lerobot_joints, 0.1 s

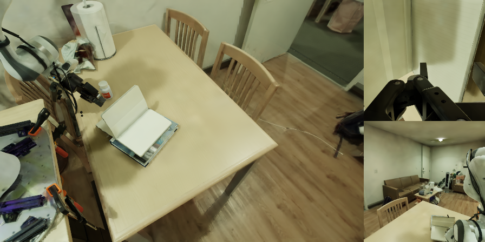R joints 57 49 2 -122 -67 123 90, 338 257 97, 51 -60 -61, -28 55 -78, 56. Camera 348 -430 722, 32 52 -79, 86 -51 1
{"j1.pos": 56.7, "j2.pos": 49.1, "j3.pos": 2.1, "j4.pos": -122.2, "j5.pos": -67.2, "j6.pos": 122.7, "j7.pos": 90.4, "grip.pos": 64}

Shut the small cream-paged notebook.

{"j1.pos": 58.0, "j2.pos": 54.5, "j3.pos": 1.9, "j4.pos": -116.4, "j5.pos": -66.4, "j6.pos": 118.8, "j7.pos": 90.6, "grip.pos": 64}
